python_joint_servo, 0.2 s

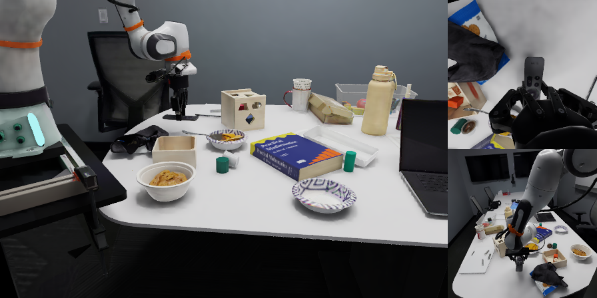R joints 39 40 -16 -120 25 157 49, 526 195 73, 0 -1 -100, 72 69 -1, 45. Camera -61 -921 449, 54 75 -38, 82 -58 0
arm.servo_j([0.686, 0.705, -0.287, -2.086, 0.431, 2.736, 0.849])
arm.gripper.move(0.045)

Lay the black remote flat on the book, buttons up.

arm.servo_j([0.685, 0.700, -0.287, -2.085, 0.427, 2.731, 0.857])
arm.gripper.move(0.004)
